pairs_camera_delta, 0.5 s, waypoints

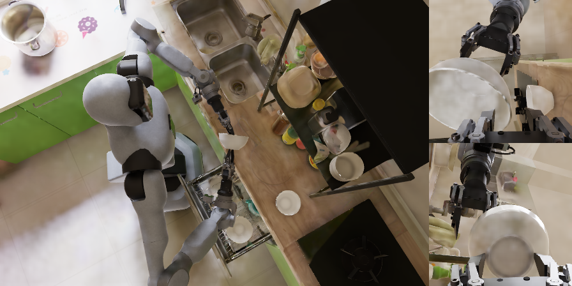R 70 34 1288, 13 -99 -6, -26 2 -97, 62. L 81 -36 1345, 45 88 -16, 1 17 98, 39. Camera 1873, 0 -24 -97

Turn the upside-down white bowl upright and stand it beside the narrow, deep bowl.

R: position x=+0 y=+0 z=+0 grip=-14 | L: position x=+4 y=+8 z=-3 rotation rx=-0.4 ry=+0.2 rz=+0.2 grip=-39
